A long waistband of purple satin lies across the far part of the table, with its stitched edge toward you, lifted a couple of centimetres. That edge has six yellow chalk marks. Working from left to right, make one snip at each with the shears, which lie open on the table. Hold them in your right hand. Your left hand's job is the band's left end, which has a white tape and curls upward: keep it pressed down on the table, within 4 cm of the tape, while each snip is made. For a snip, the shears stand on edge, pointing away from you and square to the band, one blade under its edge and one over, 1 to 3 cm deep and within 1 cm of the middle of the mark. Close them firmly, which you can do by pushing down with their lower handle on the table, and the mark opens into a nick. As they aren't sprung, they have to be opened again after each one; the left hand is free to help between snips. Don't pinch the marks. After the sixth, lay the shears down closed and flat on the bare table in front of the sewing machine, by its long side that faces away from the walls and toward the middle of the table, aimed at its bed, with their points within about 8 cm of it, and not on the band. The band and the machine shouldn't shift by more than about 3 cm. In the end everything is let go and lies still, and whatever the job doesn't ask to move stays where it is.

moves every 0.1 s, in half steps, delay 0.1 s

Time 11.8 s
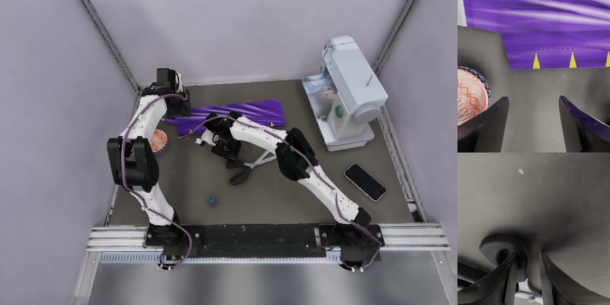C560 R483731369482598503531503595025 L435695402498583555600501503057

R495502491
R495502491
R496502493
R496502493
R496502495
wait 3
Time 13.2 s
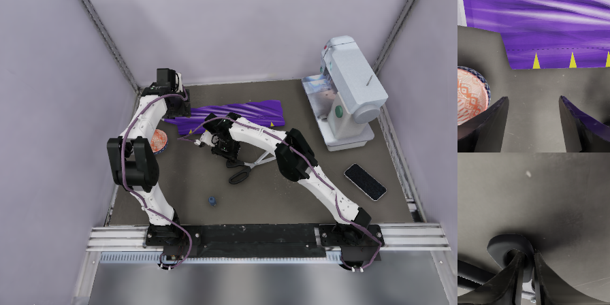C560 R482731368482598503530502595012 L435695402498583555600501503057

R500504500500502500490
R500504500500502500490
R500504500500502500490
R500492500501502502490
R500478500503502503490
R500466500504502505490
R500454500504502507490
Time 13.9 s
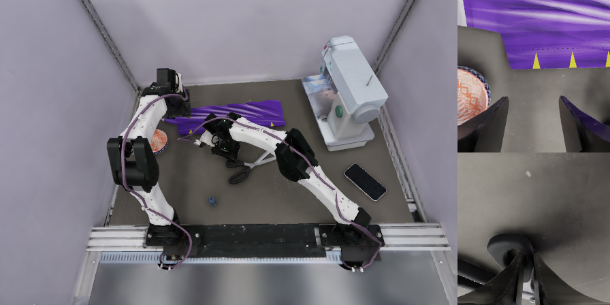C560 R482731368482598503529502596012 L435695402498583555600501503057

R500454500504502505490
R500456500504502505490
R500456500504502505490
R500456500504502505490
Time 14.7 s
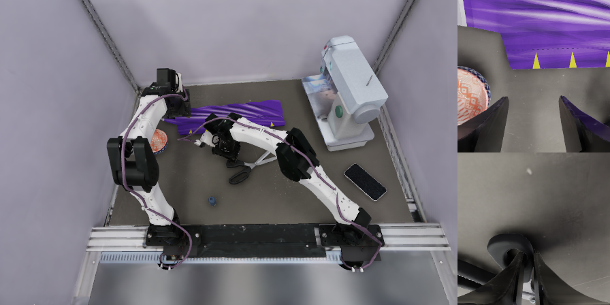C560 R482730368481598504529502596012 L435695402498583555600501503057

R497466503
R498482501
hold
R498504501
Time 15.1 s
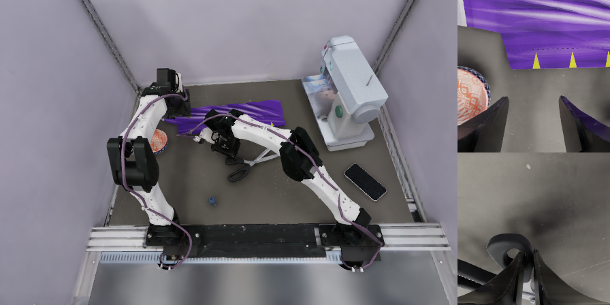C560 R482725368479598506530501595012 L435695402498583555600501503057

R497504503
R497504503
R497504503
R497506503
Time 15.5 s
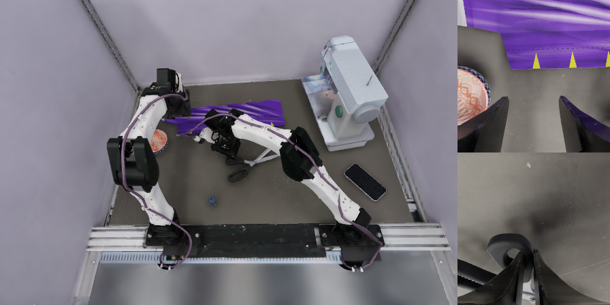C560 R482724368479598506530501595012 L435695402498583555600501503057

R499506502
R498506501
R502510499
R502510499
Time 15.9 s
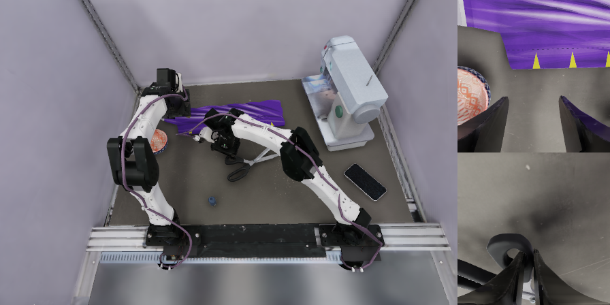C560 R482724368478597506530501595012 L435695402498583555600501503057

R503510497
R503510497
R503510497
R503510497
R503510497
R487480519520482505490
R468452539541466513490
R433394549569442530490
R402328556593426546490
R375270543601420566490
R355238532601422583490
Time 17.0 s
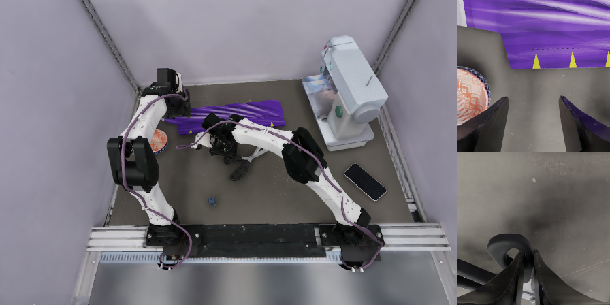C560 R477720370470594518507484598012 L435695402498583555600501503057

R365252510589426589490
R376284489578428588490
R393324471564432583490
R406344457555434582490
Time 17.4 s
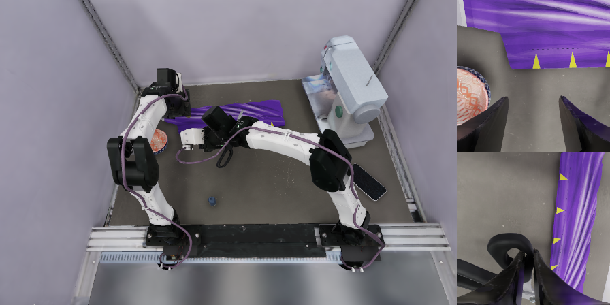C560 R463693369433568530488451586012 L435695402498583555600501503057

R417352451547438582490
R425348449544442585490
R433350451542444586490
R442352452540448586490
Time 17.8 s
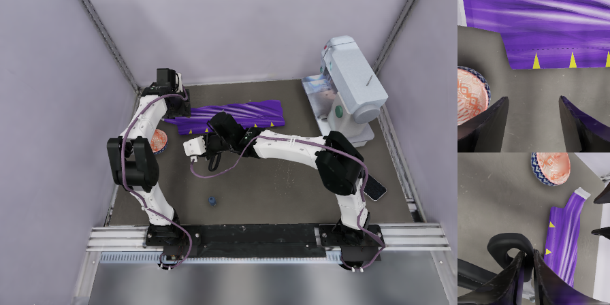C560 R455689361413547516481439577011 L435695402498583555600501503057

R453362453537450585490
R462368455533452584490
R467378458527454579490
R472396460523456577490
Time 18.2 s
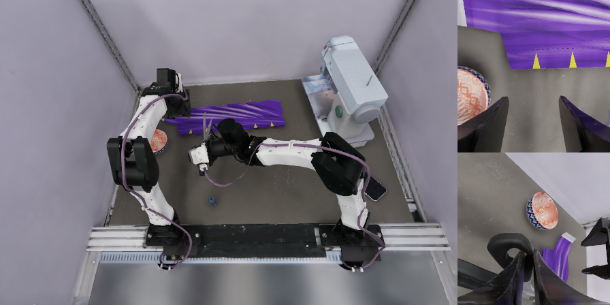C560 R448684354403522498483431570011 L435695402498583555600501503057

R476428467518460568490
R482454468514464561490
R482492480506474548490
R479514492502482541490
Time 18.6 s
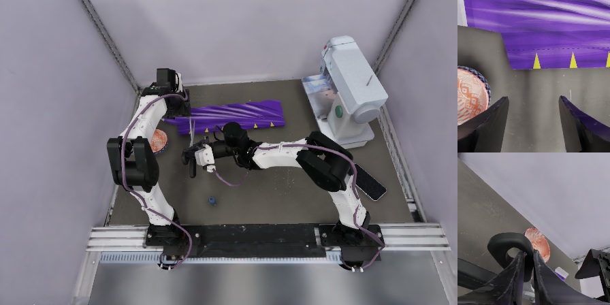C560 R443683351401501483488428568011 L435695402498583555600501503057

R470546498499494519490
R458568500500502500490
R463518502507504502490
R470468503514504513490
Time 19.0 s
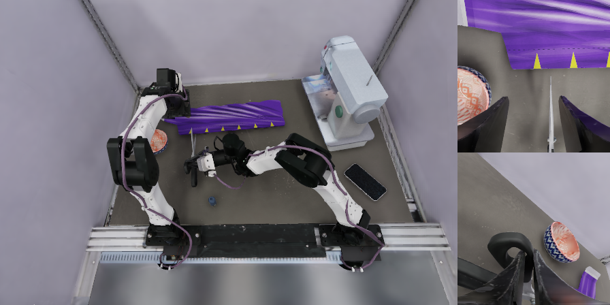C560 R440702350402502480483436575011 L435695402498583555600501503057

R481440506518502520490
R487432512519504523490
R489434514519504522490
R489436512519502522490
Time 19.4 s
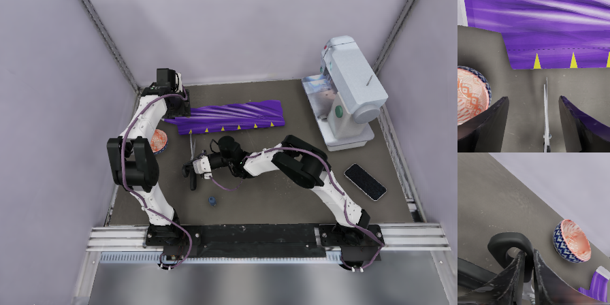C560 R438704349402504480482437576011 L435695402498583555600501503057

R491438511519502522490
R493444506516502520490
R497456503513500517490
R499466502510500512490
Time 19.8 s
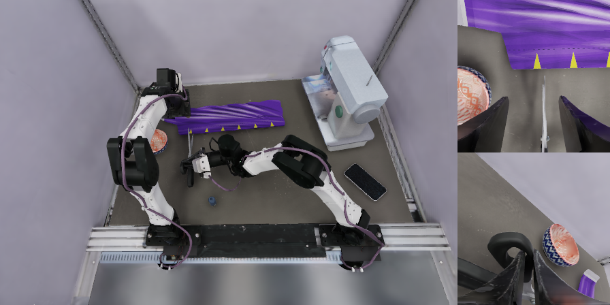C560 R437700351402500481486433573011 L435695402498583555600501503057

R500476500507500508490
R500484500
R499488498
R501492498
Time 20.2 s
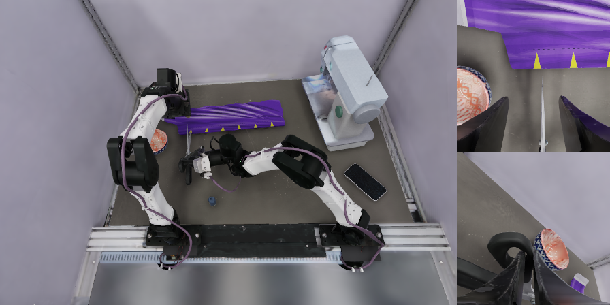C560 R437697351402497481489430570011 L435695402498583555600501503057

R502496499
R501496498
R501496498
R501496498
R502496499
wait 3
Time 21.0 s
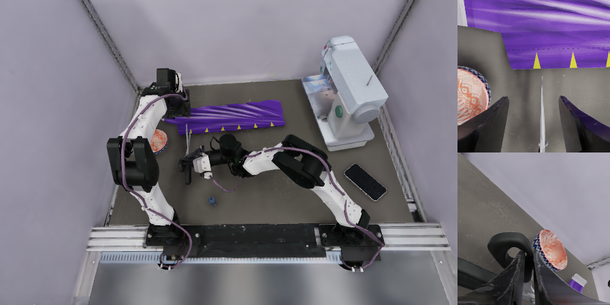C560 R437696351402496481490429570011 L435695402498583555600501503057

R499504498
R499508498
R500510500
R500510500
R499510498496498499490 L491500532510506499492
R497512497494498502490 L480500566519512501492
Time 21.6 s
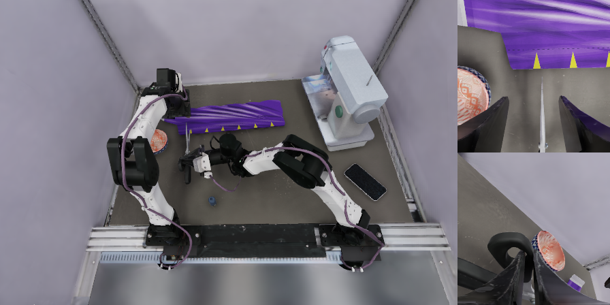C560 R437695351402496481490429570011 L435695402498583555600501503056

R494522495491498505490 L453504618534522503479
R493532496489496505490 L428512659544528508484
R490550495489496505490 L410528668543524510474
R488574495486496502490 L403532660541520511484
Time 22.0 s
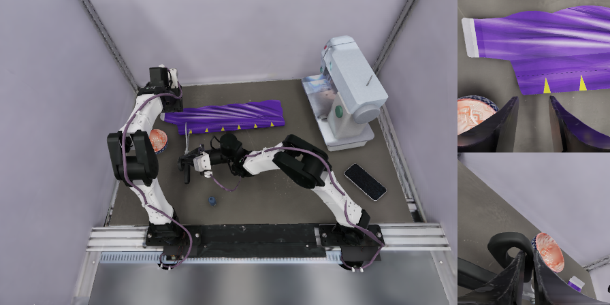C560 R437694351402493481492430571011 L427697415502577564600500496033

R489584497486496496490 L401552625521506506476
R489580497490496493490 L400570598505492503486
R491560496494498493490 L421586563491484498485
R491544498496498495490 L443600531480482497500
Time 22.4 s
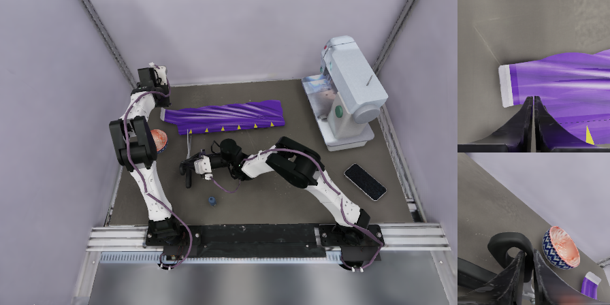C560 R436703351402494481490434574011 L412708432500572569600503497002

R493538498 L471600507478486496500
R493538498 L485590498478490496500
R495540497496498495490 L490582495480492497500
R495540497496498495490 L493574496483494499500
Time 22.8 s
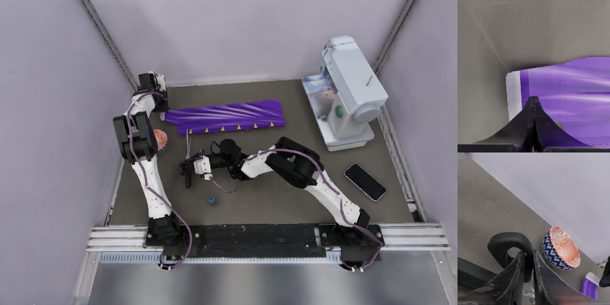C560 R436703351402494481490434574011 L407722433499579562600500501000

R495540497496498495490 L493564498485494500500
R495540497496498495490 L493554498488494501500
R497538497496498495490 L492536500492494500500
R499528496 L492522500494494502500
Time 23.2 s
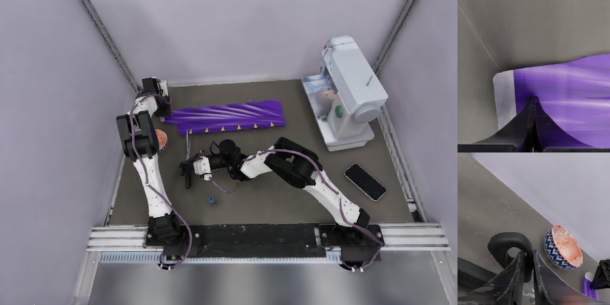C560 R435706351402495481489434574011 L407730432500582557600499502000

R499512496 L492516502496496501500
R499506498 L492516502496496501500
R499504496 L492516502496496501500
R501504498 L492516502496496501500
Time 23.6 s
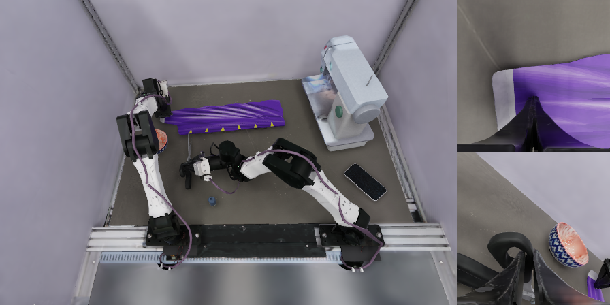C560 R435707351402496481489435575011 L407731432500583556600499502000

R501504498 L494516502496496501500
R501504498 L495514497
R501504498 L496512495
R501504498 L496510495
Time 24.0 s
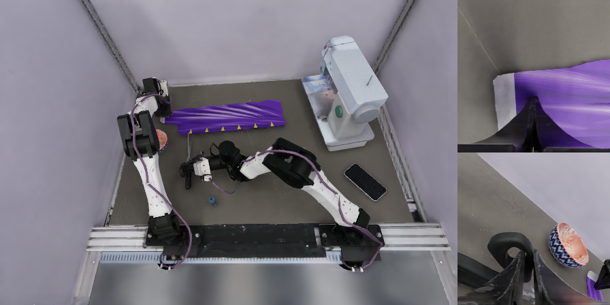C560 R435708351402495481488435575011 L407731433499583556600499503000

R501504498 L496510495
L498510494
L498510494
L496510495
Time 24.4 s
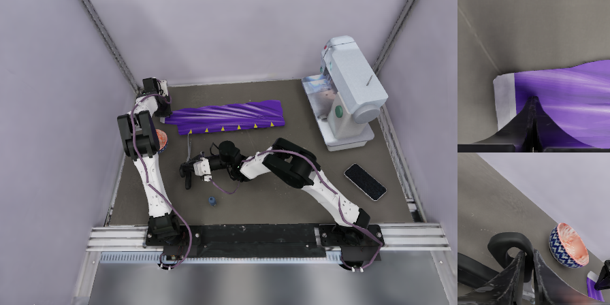C560 R435708351402495481488435575011 L407731433499583556600499503000

L498510494
L496510495
L498510494
L498510494
L498508494
L498508494
L499508496
R502502501 L499508496
R502504501 L498508494
L498508494
R502502501 L498508494
R503512512496496495490 L499508496
R502522520493490490490 L499508496
R502518535495492491490 L499508496
R498514549500496494490 L499508496
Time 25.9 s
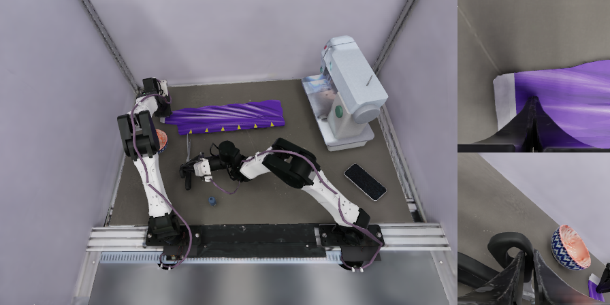C560 R435708350403496478486434574011 L407731433499583556600499503000

R498504551499504498490 L498508494
R500496548500510500490 L498508494
R500496535516510504490 L499508496
R500496527532508509490 L498508494
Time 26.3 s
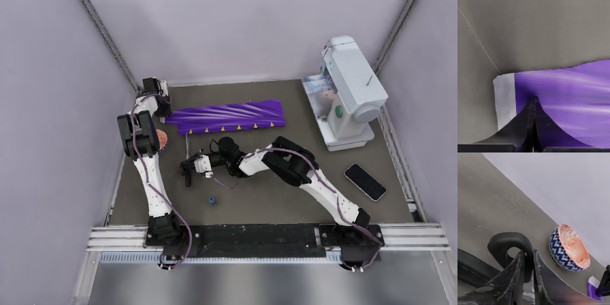C560 R435709353403496475484434573011 L407731433499583556600499503000

R502510520526508505490 L498508494
R505522515515508500490 L499508496
R527618498487506469490 L499508496
R550714485464506440490 L499508496
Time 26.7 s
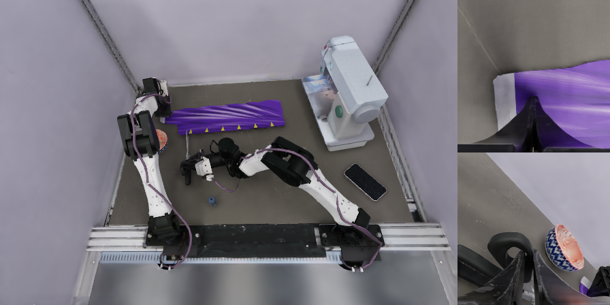C560 R435710353403496475485428568011 L407731433499583556600499503000

R579782462446504416490 L498508494
R604834442430504396490 L498508494
R605818446428506398490 L498508494
R605816446430506397490 L499508496
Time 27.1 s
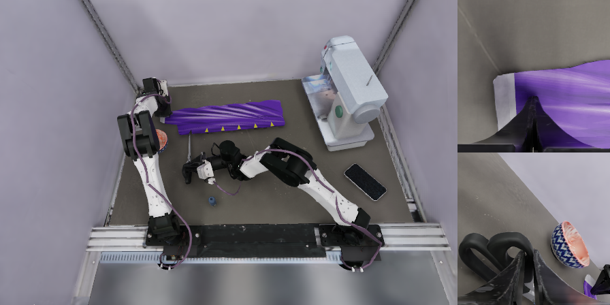C560 R436714353403498475485427566011 L407731433499583556600499504000

R571734471451506425490 L498508494
R534648494471506452490 L498508494
R515570510491506478490 L498508494
R499494523507508504490 L498508494
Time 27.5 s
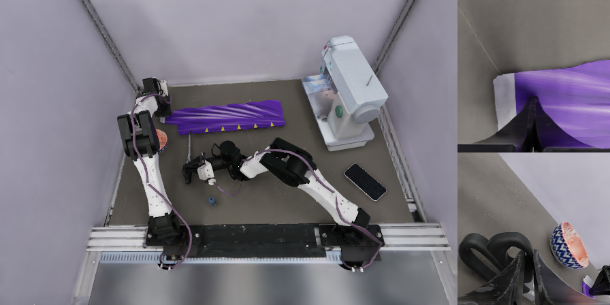C560 R436714352403498475485426565011 L407731433499583556600499504000

R499498523507508502490 L498508494
R499502523504508501490 L498508494
R499504523504508501490 L498508494
R499504523504508499490 L498508494
R499504525504508499490 L499508496
R499504523504508499490 L498508494
R499504523504508499490 L498508494
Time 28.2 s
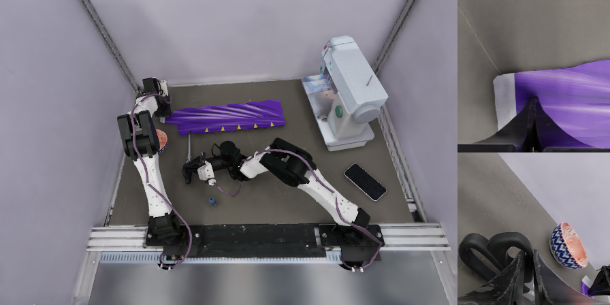C560 R436714352403498475485425564011 L407731433499583556600499504000

R499502519502506499490 L498508494
R498504515 L498508494
R500502508 L499508496
R500502506 L498508494
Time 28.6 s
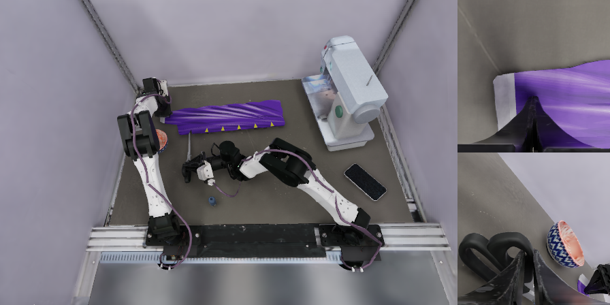C560 R435714354403498476487424563011 L407731433499583556600499504000

R503502503 L498508494
R503502503 L499508496
R503502503 L498508494
R503502503 L498508494
L498508494
R502494499491500496490 L501490496501500502500
R503484495484500496490 L501470496503500503500
R503482476484500496490 L505428494511500503500
R504480457486500496490 L508386493518502505500
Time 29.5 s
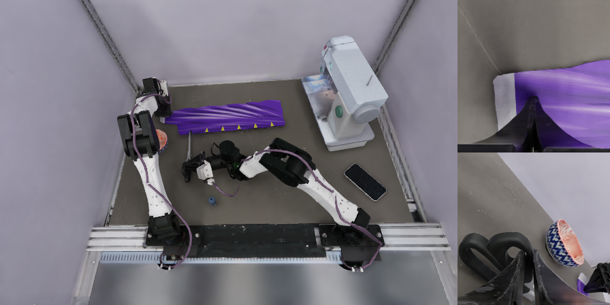C560 R435714354403497477487424564011 L407731433499583556600499504000

R507478438489498497490 L542346473526506488500
R507476425491498496490 L580306462533512470500
R513464425490492501490 L626302432531518441500
R524452433490486503490 L659316410528522419500
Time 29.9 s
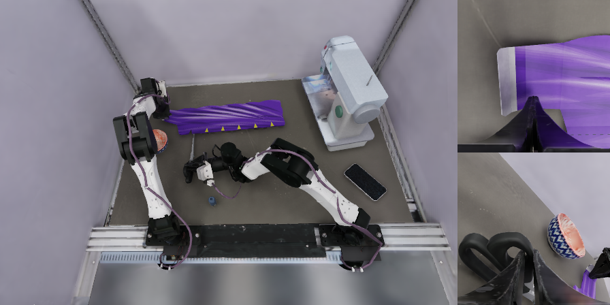C560 R437714353402499483489426567011 L410723425501582557600495505000

R546434443489482505490 L677346377514526400500
R566416454488480508490 L681370357504528386500
R580404460488480508490 L667374351496526380500
R585394471490482509490 L654366344491526376500
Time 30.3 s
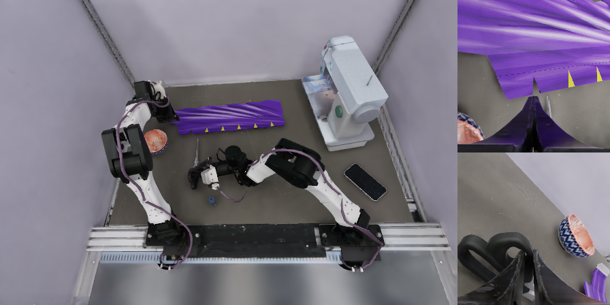C560 R444713347402502480484431571011 L431707407536574557590456500000

R585388477493486510490 L631356343486524373500
R580386474495484512490 L615350339481526372500
R578386469495484512490 L599378346484524394500
R580394468495482510490 L586406354487522419500
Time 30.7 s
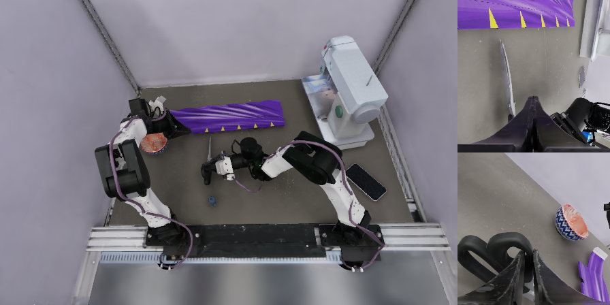C560 R457705349402503481483437576011 L447697384571552547555417508000

R569406471499486511490 L580432360494522445500
R555414475501490512490 L576446367504524463500
R530430483508494512490 L577474373513526486500
R514442483510496514490 L580502376517530501500
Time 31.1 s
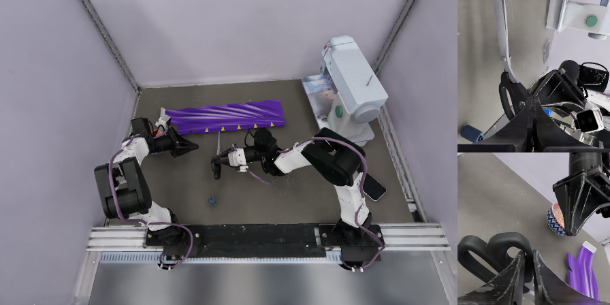C560 R467696351402501481485439578011 L456694364583540539536408517000

R505452480510494512490 L572524398510530505500
R503454476510494512490 L555538424505528509500
R503454474510492512490 L529522462506518507500
R503454474510492512490 L517506480509512502500
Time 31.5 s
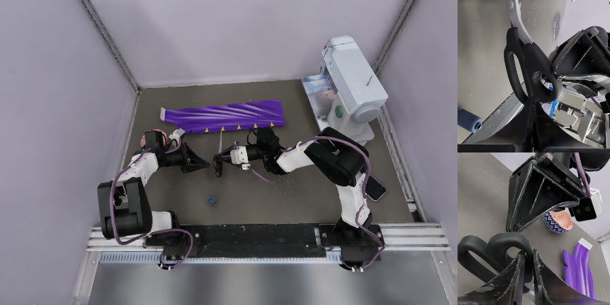C560 R469695352402501483486439578011 L465700349585544528541410515000

R503454474510492512490 L510488491514508498500
R503454474510492512490 L510482491513508496500
R501454477510494512490 L510480493515508494500
R498460480510494512491 L512478492515510494500
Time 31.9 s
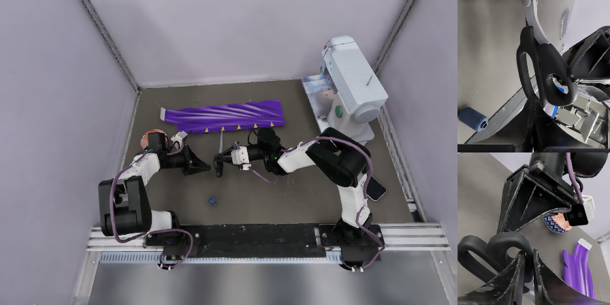C560 R469693351402500483486438577011 L466703348584547527544412516000

R495474485507494508490 L512478492513508494500
R497490488503494503490 L511478495513508494500
R498504494 L507480496508506493500
R500508500 L505488496504504493500
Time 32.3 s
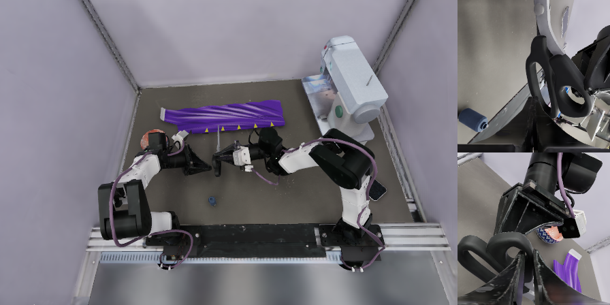C560 R469688349402496480487434574011 L466701347585545527544411510000

R499506502 L504494499
R499506502
R499506502
R499506502
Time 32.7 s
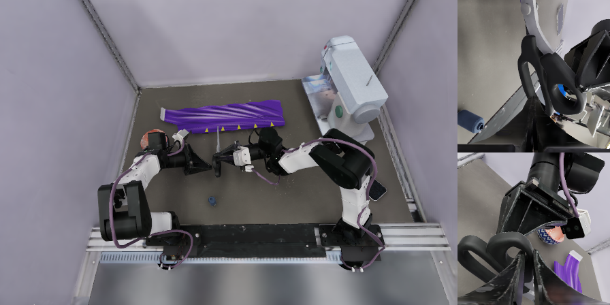C560 R469688349402496479487434574011 L467700347587542526542410507000

R499506502
R499506502 L498504501
R499506502 L498504501
R499506502
R499506502
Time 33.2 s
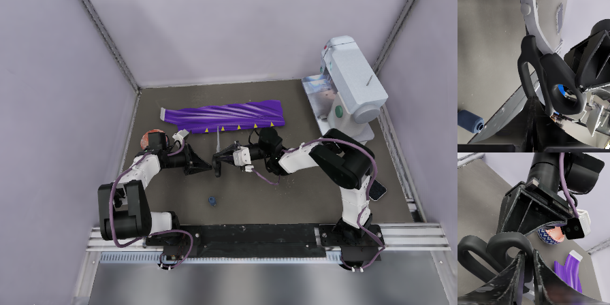C560 R469688349402496479487434574011 L467700347587542526542409508000

R499504502
R499504502
hold
hold
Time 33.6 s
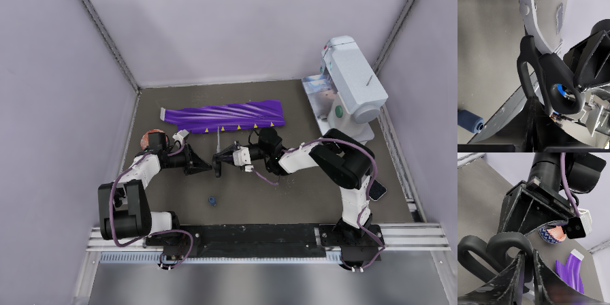C560 R469689349402497479486435574011 L467700347587542526542409508000

hold
L515502502
L530506504
L543508506
L548508513501496504500
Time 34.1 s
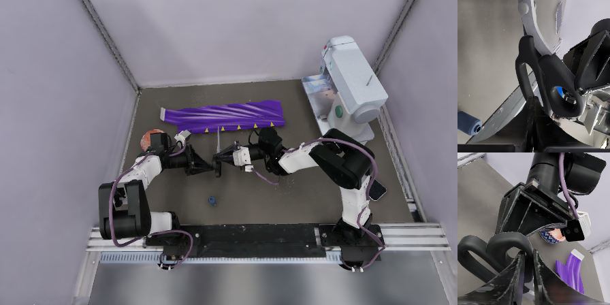C560 R469689349402497479486435574011 L470701346588542524541409509000

L531510520506492505500
L515512523508490506500
L509518522509492504500
R498496499 L508528521509494504500
